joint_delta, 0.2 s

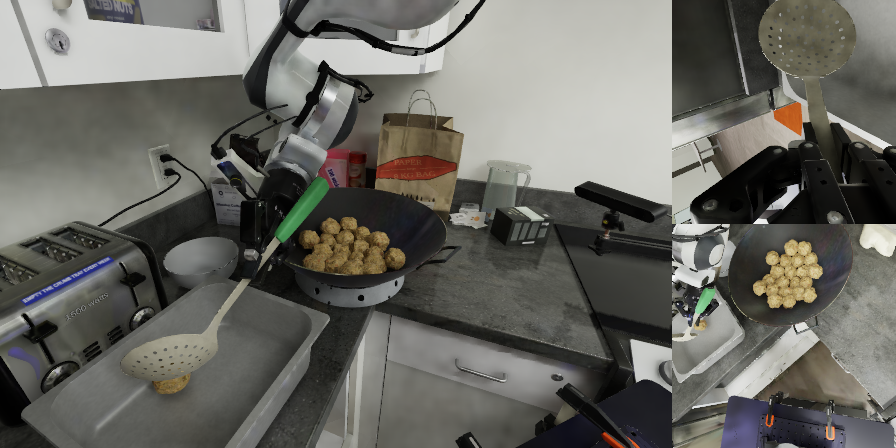R joints 23 29 -10 -103 46 87 135, 438 299 217, -64 55 -53, 27 -49 -83, 18. Camera 47 362 492, 80 -39 -46, -44 -90 1

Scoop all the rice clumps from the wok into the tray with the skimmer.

R505352463403442539505482
